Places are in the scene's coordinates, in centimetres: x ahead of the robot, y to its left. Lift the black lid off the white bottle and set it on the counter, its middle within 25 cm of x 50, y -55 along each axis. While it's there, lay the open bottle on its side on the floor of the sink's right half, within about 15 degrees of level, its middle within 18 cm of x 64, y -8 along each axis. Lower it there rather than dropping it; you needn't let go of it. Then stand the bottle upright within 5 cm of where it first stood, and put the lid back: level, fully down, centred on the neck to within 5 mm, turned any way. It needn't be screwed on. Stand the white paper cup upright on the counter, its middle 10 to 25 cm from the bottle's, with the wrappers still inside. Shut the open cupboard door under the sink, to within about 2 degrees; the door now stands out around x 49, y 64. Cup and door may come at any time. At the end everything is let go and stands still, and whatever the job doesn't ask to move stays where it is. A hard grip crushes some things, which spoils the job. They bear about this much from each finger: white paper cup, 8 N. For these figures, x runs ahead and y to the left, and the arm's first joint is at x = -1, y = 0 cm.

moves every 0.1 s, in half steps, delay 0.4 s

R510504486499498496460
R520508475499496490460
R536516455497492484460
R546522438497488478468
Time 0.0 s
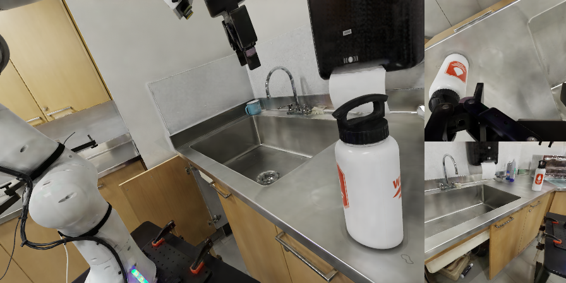C518 R522507366510599511498489599088e395453345

R551524428496486474477
R550526424496484474486
R548524425496484472495
R549522426494484473500
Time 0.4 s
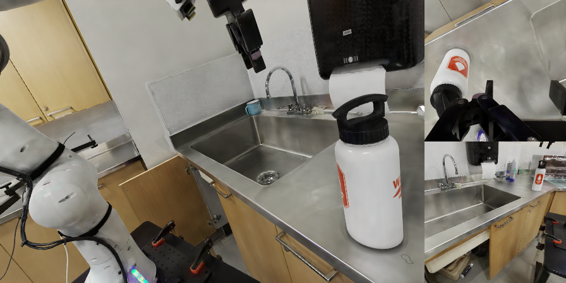C518 R526509363515598511495489599059e396453344

R549522426494484473500
R547522427494484473500
R534516448496488480500
R532514455496490480500
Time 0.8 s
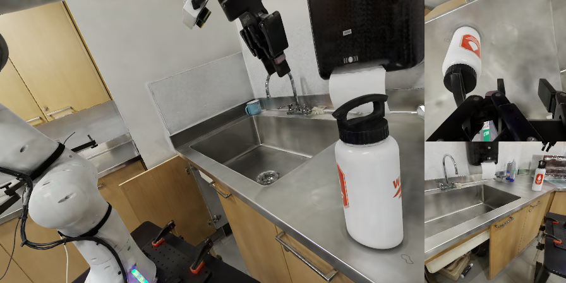C518 R534513352527596512487491599045e396454343

R534512460497490482500
R534512462499490482500
R527510473500492487500
R525508480500492487500
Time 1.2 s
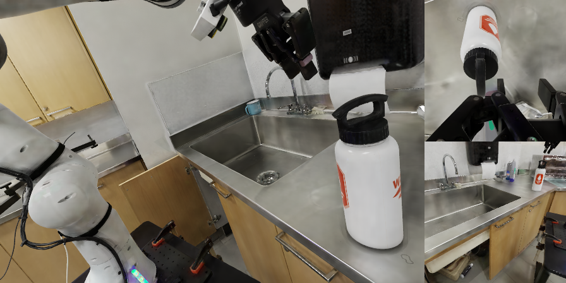C518 R539516343536593511481495598045e396454341

R524504484501492489500
R525504486501492489500
R523504487501494489500
R523504487501494489500
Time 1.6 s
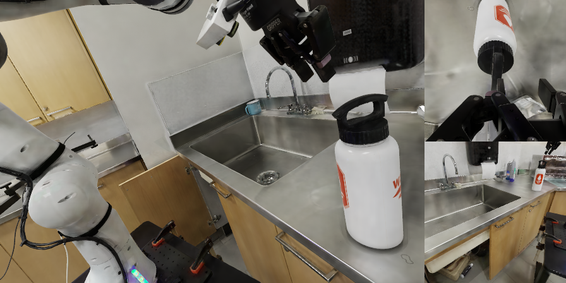C518 R543518337541591511478498598045e396454341

R521506487501494489500
R521504487501494491500
R520504490501494491500
R517502493502496493500
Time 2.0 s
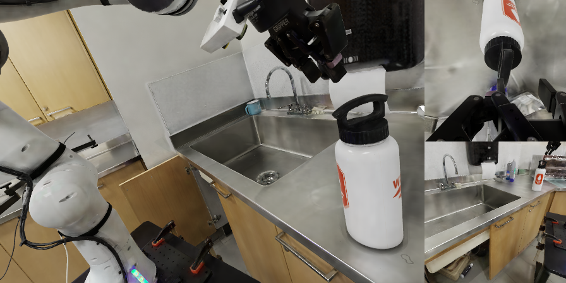C518 R545518335544589511476500597045e397454340

R514500498502496493500
R511498501503498495500
R509498501
R509498501
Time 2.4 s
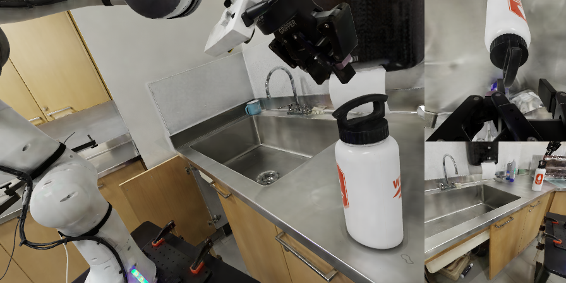C518 R546519333546588512474500597045e398454340

R509498501
R509500501
R506500500
hold
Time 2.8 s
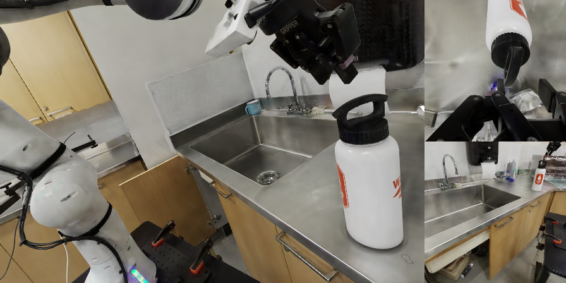C518 R547519333547588512474500597045e398454340

hold
hold
hold
R509514501500502500500
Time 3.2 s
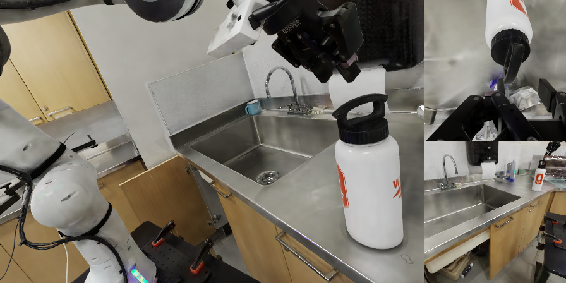C518 R548519333548587513474500596045e398454340

R518528503500506500500
R527546506498510501500
R535560506498514501500
R533558506499514502500
R531554505501512502500
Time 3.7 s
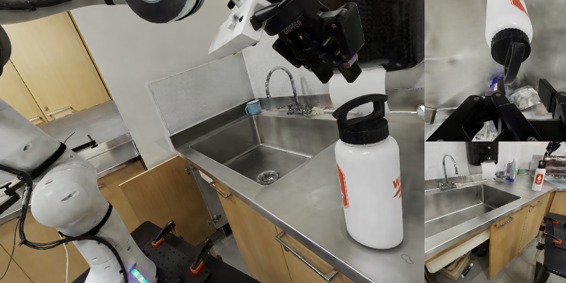C518 R549520333548587513474500597045e400454341

R528546504501510502500
R526540503501508502500
R517526501
R511514501
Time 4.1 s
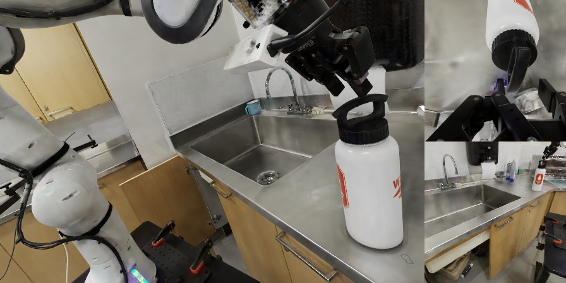C518 R553528334549587510478501598045e405453343

R506502500
R504496499
R502494499502500499460
R502496499500500500460
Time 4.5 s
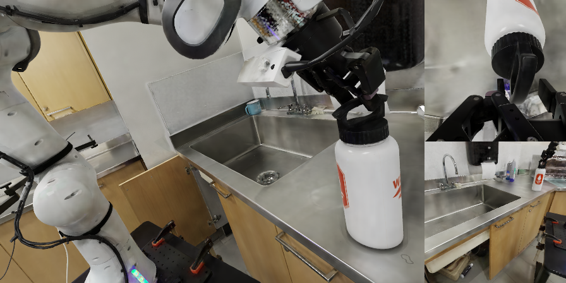C518 R556534335548587509481501598045e410453346

R502496501500500500460
R501498502500498500467
R500500500500498500477
R498502501500500500484
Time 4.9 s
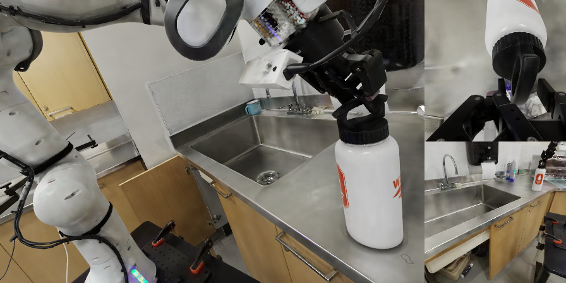C518 R556533334549587509481500598034e410453346

R498502501500500500484
R498502501500500500484
hold
hold
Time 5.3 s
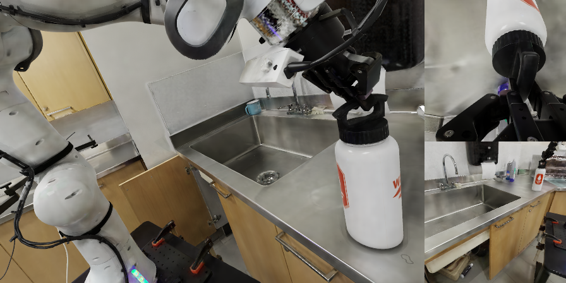C518 R557533334549587509481500598017e410453346

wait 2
R504458505500502500490
R509416510500506500490
R532420530500518500490
R547440544501528502490
R553472551499534504490
R563500550498540507490
R573512547496542507490
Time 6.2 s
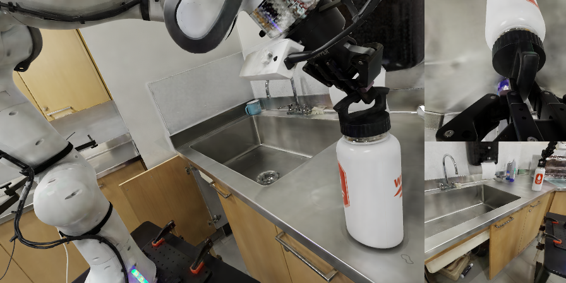C518 R559527336551586509483500599017e411453347

R578514543495544506490
R580518542495544504490
R581520544495544504490
R578522543495542504490
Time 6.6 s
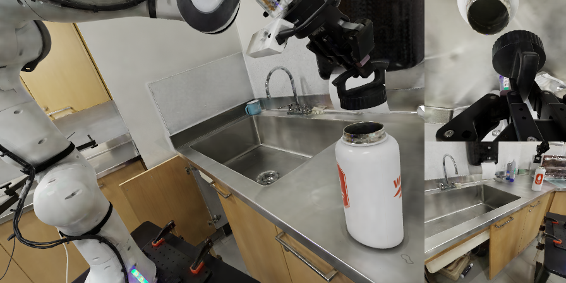C518 R566523347551586503498498600017e416454351

R575534540495538504490
R570544537495534504490
R566552532494532502490
R556564525494528502490
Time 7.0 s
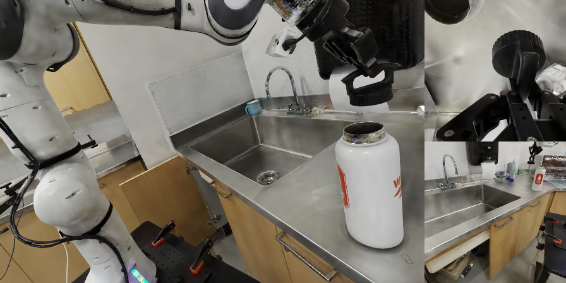C518 R577527355550587493517498598017e427456359

R550572518494522502490
R543574512496518501490
R538578507496514499490
R533580506497510497490
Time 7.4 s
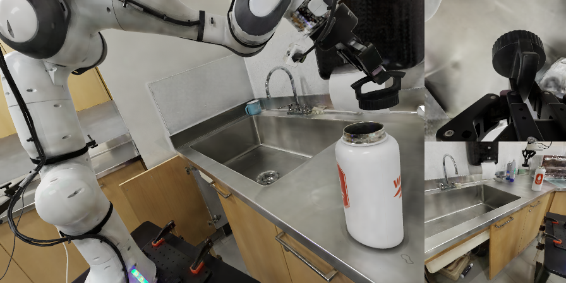C518 R586536363547587486530498595017e437461367

R531582505499508496490
R526586504501506496490
R525590505501506498490
R522590504503504497490
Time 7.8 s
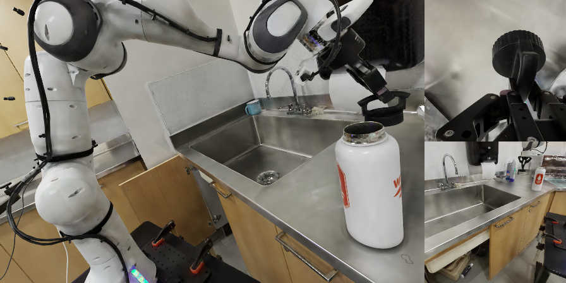C518 R589549365545588482536501593017e445466373

R520592504503504497490
R520592504503504497490
R518586505503504497490
R516564504505504496490
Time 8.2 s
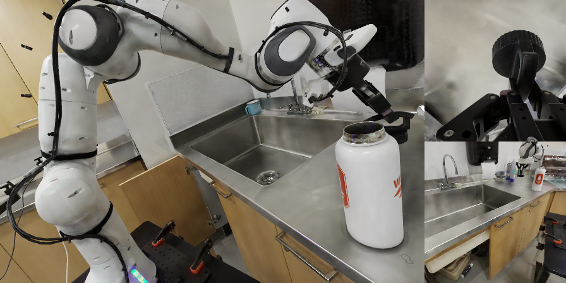C518 R592562367545587480536503593017e451472377

R515552502505506496490
R515542502506506498490
R515534502506504498490
R515530502505504496490
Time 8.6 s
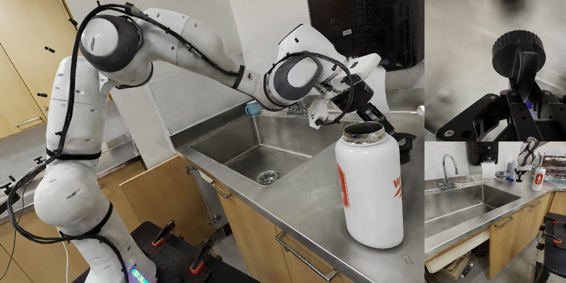C518 R594576368545587480536503593017e456477379

R515526500503504497490
R512522498503504497490
R513514500503504497490
R513512500505504496490
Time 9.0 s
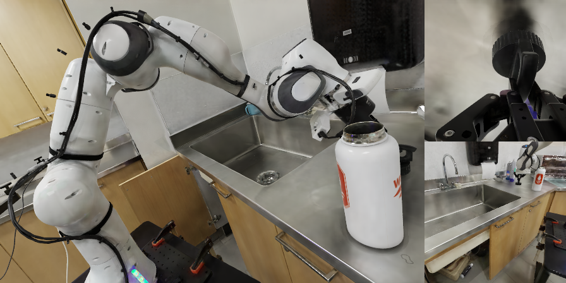C518 R594582368545587480537503593017e458480380

R513512500505504496490
R513516500506504498490
R510518499506504498490
R510512499505504496490
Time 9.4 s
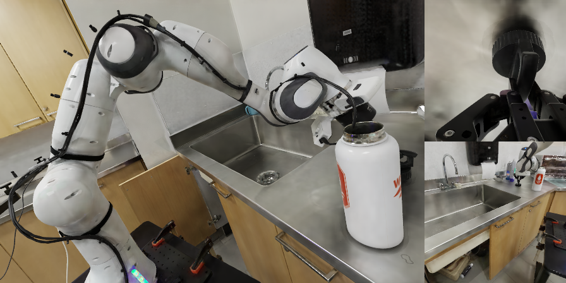C518 R594585368545587480537503593017e460482381

R512506498505504496490
R511506501503504497490
R509504501
R509504501
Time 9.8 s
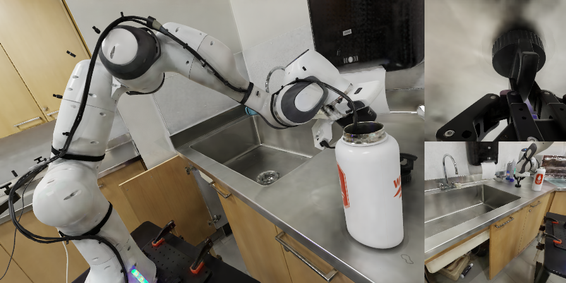C518 R594587368545587480537503593017e460483381

R509504501
R509504501
R508504500
R506504500
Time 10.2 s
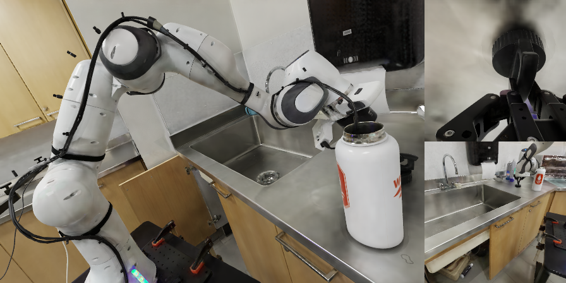C518 R595588368545587480537502593017e461483381

R504504499
R502504499
R499504498
R499504498
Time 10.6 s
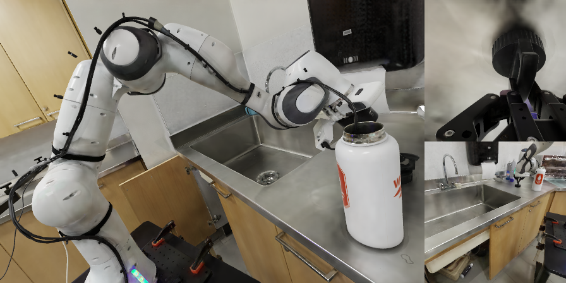C518 R596588368546587480538500592017e461483380

R499504498500498500528
R499504498500498500528
R499504498500498500528
R499500498499500502519
R498494499498500501510
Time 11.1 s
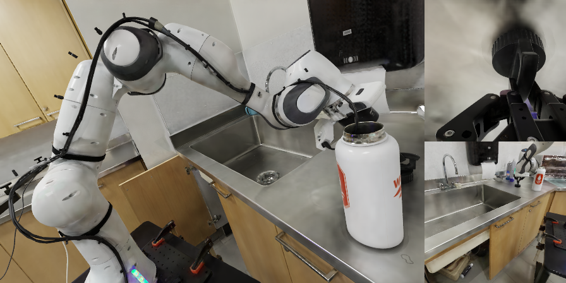C518 R596588368546587481539500592017e461484380

R498490501
R496492499
R494494500
R493494498
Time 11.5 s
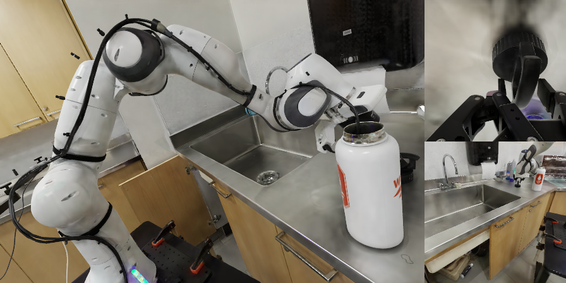C518 R596589368546587481538500592045e462484380

R493496498
R493496498
R492496500
R492498500
R476470505501500502540
R462440512501500502540
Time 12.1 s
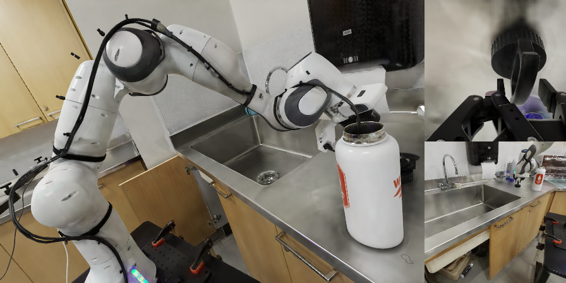C518 R597588368547586481538500592045e462484380

R443402513499508496540
R428374516495518491533
R416362513491528484524
R412362512489534478516
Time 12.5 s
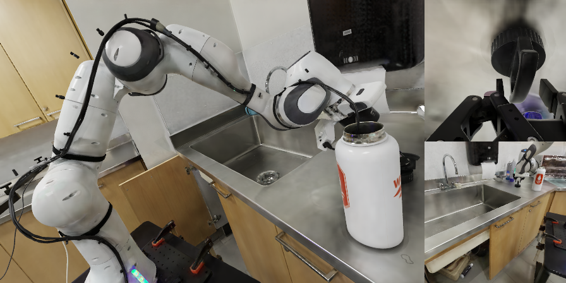C518 R596586368547586480538501593056e459482382

R411368509488536474507
R413374502487538473500
R409386488487536471500
R406396474485532471500
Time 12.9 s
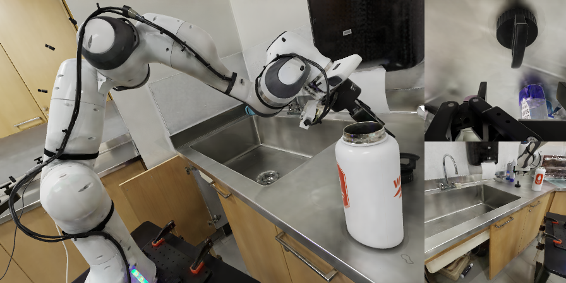C518 R589564370551580469548504588089e447473386

R409424463486522475500
R414450457489516478500
R423468455490510480500
R428478451488506483500
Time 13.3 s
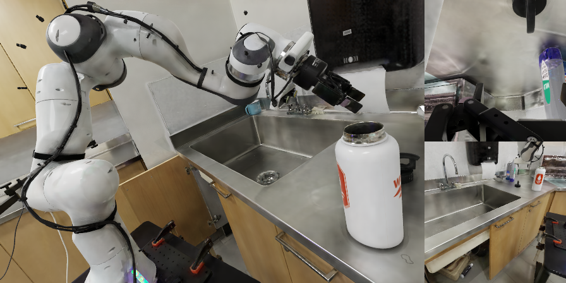C518 R577543368555568451564504577089e429466392

R434482449488500481500
R439482452485498479500
R442482455485496479500
R448480461486496481500
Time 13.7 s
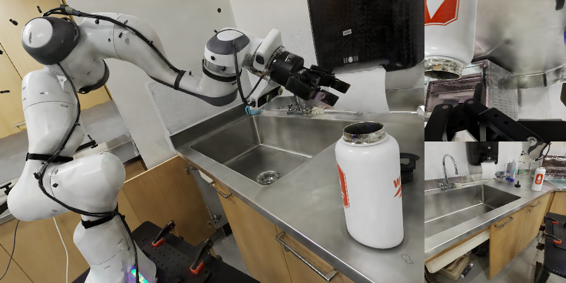C518 R563536359555560442571502570089e416464395

R457478469486494483500
R474480485490494486500
R480480489492494488500
R486482494492494488500
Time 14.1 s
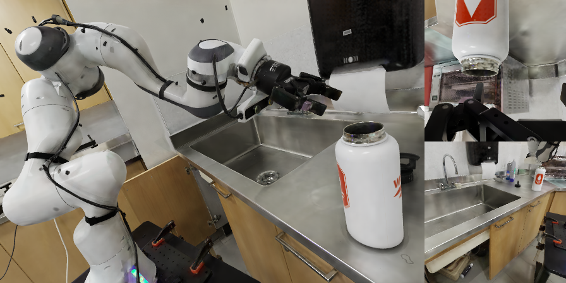C518 R554536350558553438572502569089e408466401

R488482493495494489500
R489484497495494489500
R491484499495494491500
R492484500495494491500
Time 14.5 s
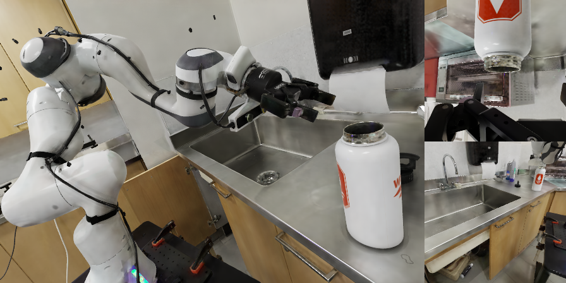C518 R549535346560549436572502569089e404469406

R494484502495492491500
R494484502495492491500
R498484507498492492500
R501486510498494494500
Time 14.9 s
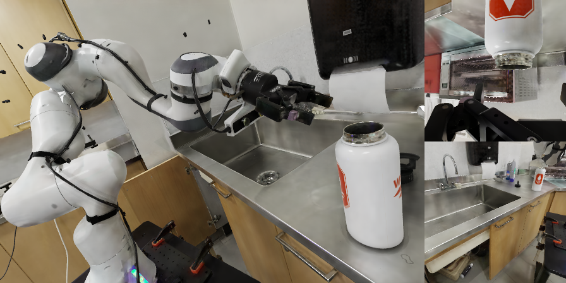C518 R546535343560546435573502569089e402472409

R506486513498494494500
R509488516498494494500
R509488514498494494500
R509488516499492496500
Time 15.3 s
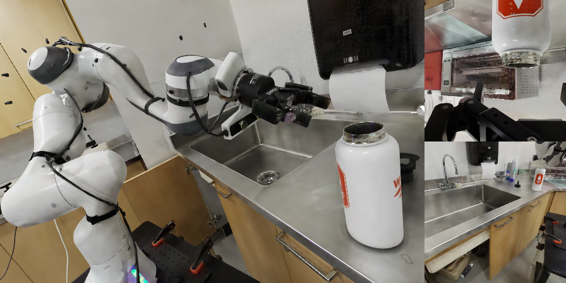C518 R544535341561544434573502569089e401473411

R508490512499494496500
R504494507
R502496501
hold
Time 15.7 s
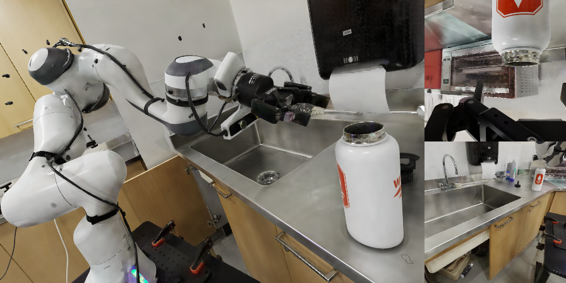C518 R545534342562543435572501570089e400474412

hold
hold
hold
hold
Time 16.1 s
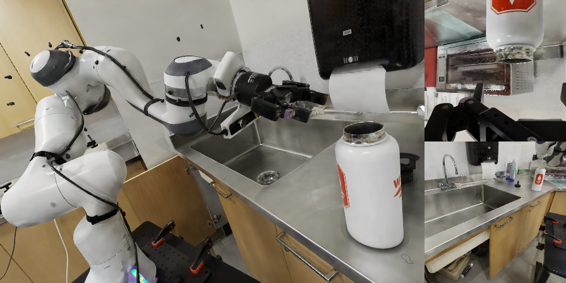C518 R545533343564542436570501571089e400475413

hold
R514514490
R523528480
R538546467
R550556458
R556554458
R555544462
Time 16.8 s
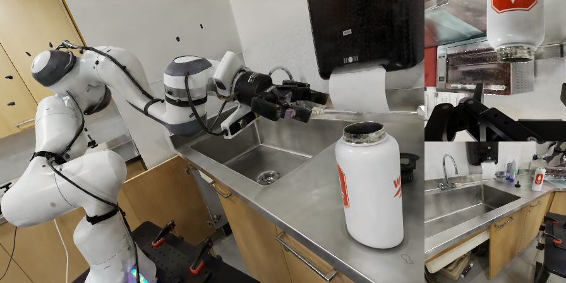C518 R546534342564543436570500571089e403476414

R551534470
R547524477
R544518480
R540512486
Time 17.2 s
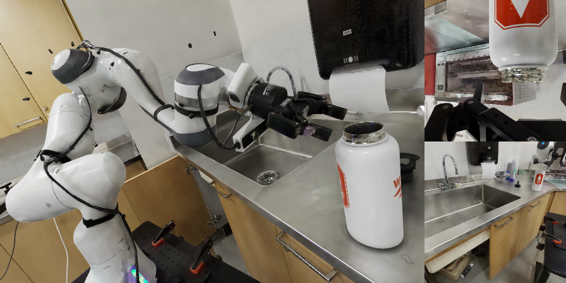C518 R551543335564544437571500571089e414480416

R534508489
R529502498
R522500504
R517498507
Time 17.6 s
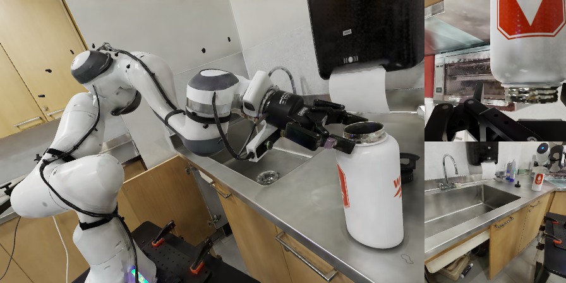C518 R556547330563544436571501571089e423484418

R515498508
R515498508499500498460
R515498508499500498460
R512498507499500498460
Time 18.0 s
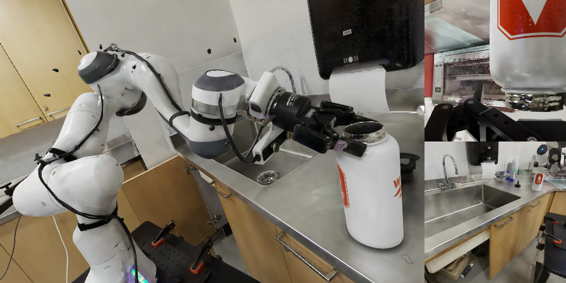C518 R557548329564543436571501571089e427486418

R507502502500500500460
R501504498500502500460
R498508499501502502460
R496508499501500502460
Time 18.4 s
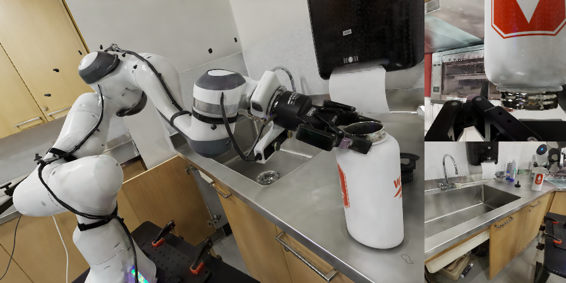C518 R559547330565543437570500571068e427486418

R496508499501500502460
R496508499
R496508499
R496508499
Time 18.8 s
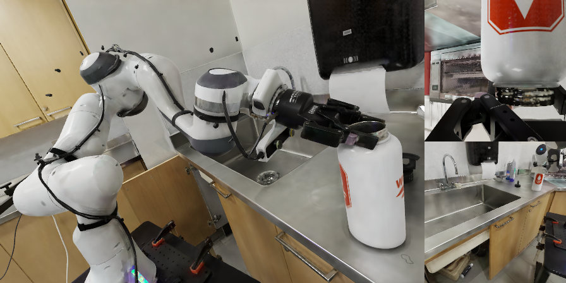C518 R560547330565542436570500571064e427486418

R496508499
R496486499
R496464499
R496464499
R496464499
R496466501
R496466501
R499472502
R499482502
R500492500
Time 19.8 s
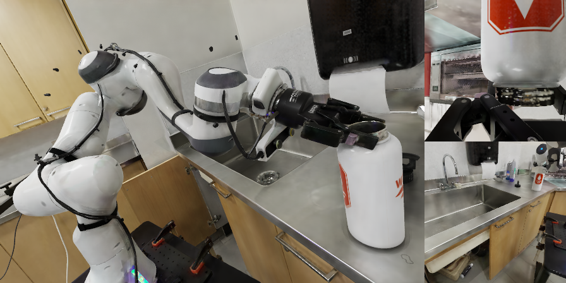C518 R559546330564543436570500571064e427485417

hold
hold
hold
hold
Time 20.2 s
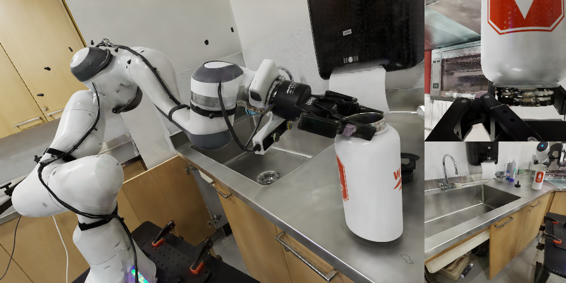C518 R559542330564543437570500571064e425482415

R493486525501502502490
R484470549503502503490
R477460570506500505490
R477472589513500509490
R477496595519500515490
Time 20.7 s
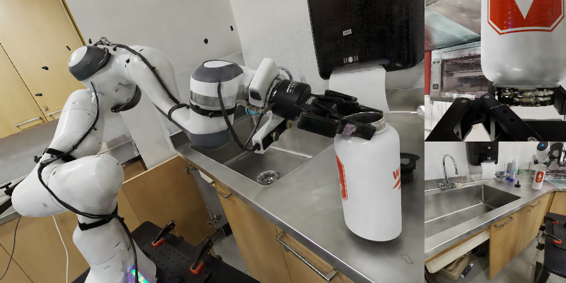C518 R559542330564543436570501571064e422480414

R479514596524502518490
R484522599527502521490
R487522600527502521490
R489520602527502521490
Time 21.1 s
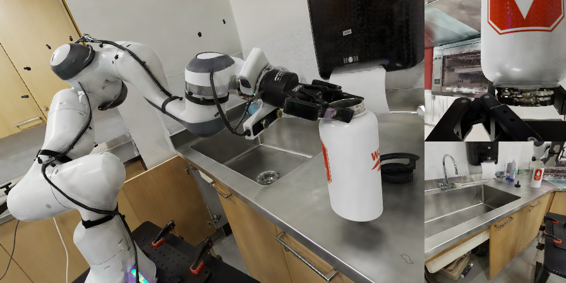C518 R556536341562545436571502570064e413474410

R492518603527502519490
R492516605527504519490
R493516607527504519490
R492516611527504519490
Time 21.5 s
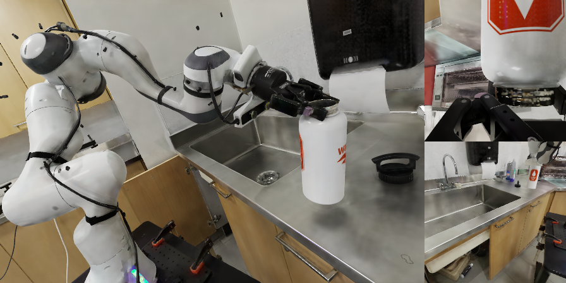C518 R552539355556557440573502569064e407466401

R493514613526502517490
R491512614526502517490
R491514614526504517490
R489516612527504519490
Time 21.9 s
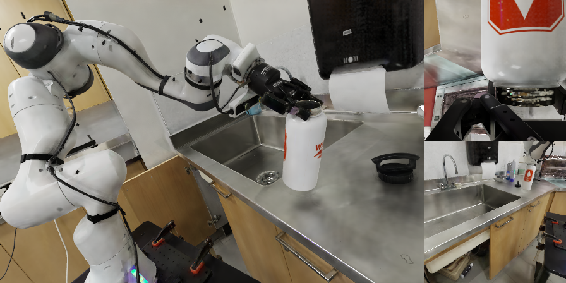C518 R550541369548568445574501567064e406462394

R490516612525504520490
R493520607527504519490
R492524605527504519490
R492526603526504517490
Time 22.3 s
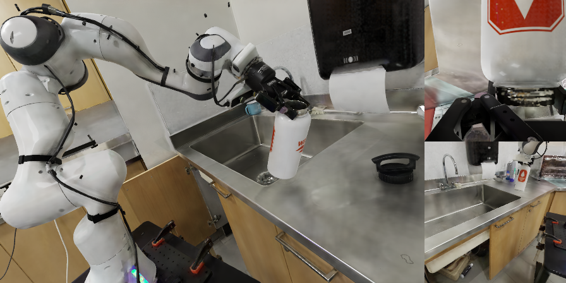C518 R548544384541577452575501566064e409460390

R489532602526506517490
R487538600524506518490
R486544598525506520490
R487550594522506518490
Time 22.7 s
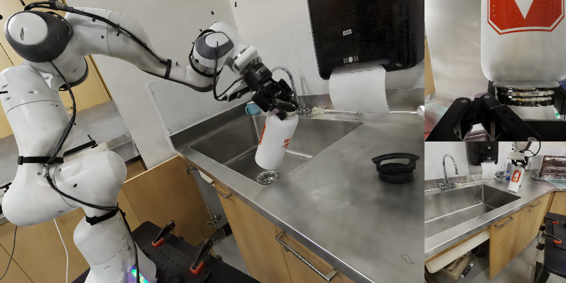C518 R546548398533586461576500565064e414459388

R488558590522506518490
R489564585520508517490
R489572581520508517490
R490578576518508518490
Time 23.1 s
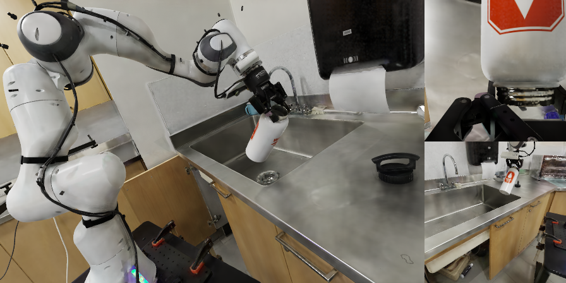C518 R543553412524593473577499563064e418461390

R489582574518508518490
R491586572518508518490
R490590570520508519490
R490592570520508519490
